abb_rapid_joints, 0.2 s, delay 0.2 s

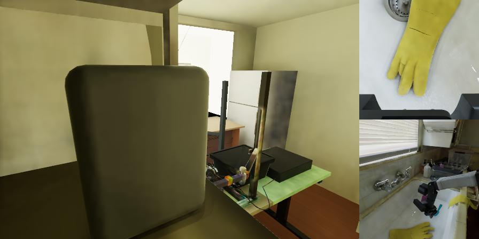R joints -9 151 122 -57 -14 -70, 488 -74 109, 10 23 -97, 88 -47 -3, 41. Camera 710 864 958, -46 -85 -26, -88 48 0
MoveAbsJ [-8.7,150.9,121.8,-57.4,-13.9,-69.8], vmax, fine, tool0;
g_MoveTo 40.9;

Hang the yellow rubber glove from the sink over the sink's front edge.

MoveAbsJ [-9.3,156.7,117.7,-46.8,-13.9,-69.7], vmax, fine, tool0;
g_MoveTo 41.8;
